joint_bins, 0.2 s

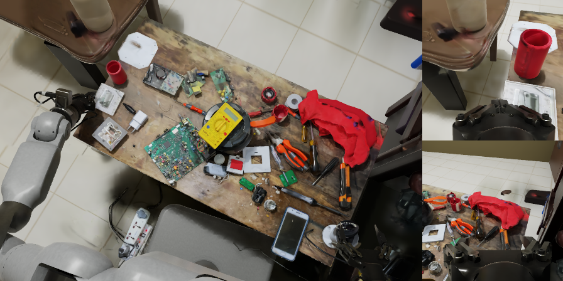R joints -124 68 69 136 29 -27 -25, 295 -330 247, 78 20 -60, 25 -97 1, 88. L joints 69 -43 -27 -71 -45 24 8, 478 561 10, 67 6 -74, 9 -100 0, 0. Camera 151 23 1260, 23 8 -97, 32 -95 0

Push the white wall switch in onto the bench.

128 128 128 128 128 128 128 255 129 127 128 126 128 129 126 0
